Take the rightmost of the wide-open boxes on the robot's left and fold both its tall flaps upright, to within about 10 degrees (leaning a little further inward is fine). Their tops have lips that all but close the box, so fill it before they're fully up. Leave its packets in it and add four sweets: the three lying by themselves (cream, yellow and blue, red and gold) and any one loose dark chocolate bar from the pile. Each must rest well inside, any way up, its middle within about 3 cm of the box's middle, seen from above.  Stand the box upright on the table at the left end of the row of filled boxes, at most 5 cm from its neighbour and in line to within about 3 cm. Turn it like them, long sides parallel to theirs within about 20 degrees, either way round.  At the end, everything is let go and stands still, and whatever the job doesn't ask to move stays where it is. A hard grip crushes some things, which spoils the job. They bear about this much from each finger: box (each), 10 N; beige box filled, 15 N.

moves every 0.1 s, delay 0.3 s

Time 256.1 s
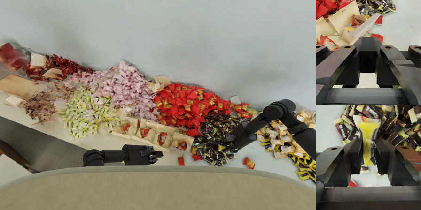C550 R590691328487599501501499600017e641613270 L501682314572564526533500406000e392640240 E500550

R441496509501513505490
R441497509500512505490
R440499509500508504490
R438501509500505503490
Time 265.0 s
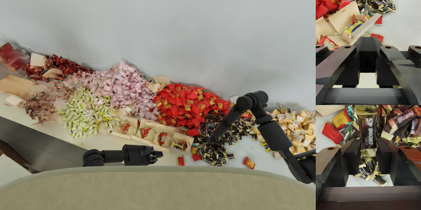C550 R573690340494600503559501581021e615622280 L501682314572564526533500406000e392640240 E500550

R442499502501492501490
R446502502500496501490
R451504502
R465503501
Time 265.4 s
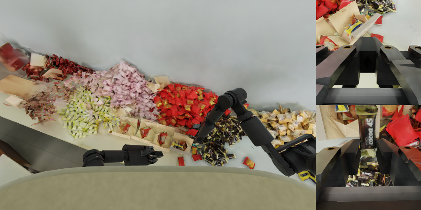C550 R551689340491600503536500593021e602620286 L501682314572564526533500406000e392640240 E500550

R478502500
R491501500
hold
hold
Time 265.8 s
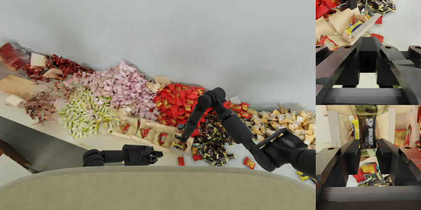C550 R533690341490599503534501594021e589619289 L501682314572564526533500406000e392640240 E500550

hold
R502507500
R504514498
R506524497
R507532497
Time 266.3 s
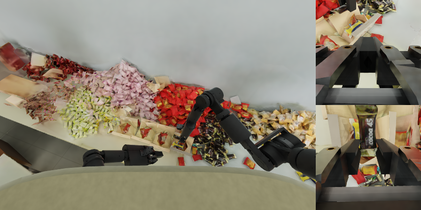C550 R532691341490599503534501594021e587619289 L501682314572564526533500406000e392640240 E500550

R505526498
R503517498
R501508499500500500514
R501503500500500500509
